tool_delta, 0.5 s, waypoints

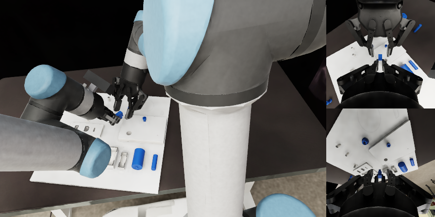R -141 605 552, -33 86 -38, 75 0 -66, 44. L -168 606 522, 33 86 38, 75 0 -66, 11. Camera 708, -2 74 68, 100 2 0

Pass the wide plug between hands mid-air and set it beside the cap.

R498520459492500486499 L497493498500500500489
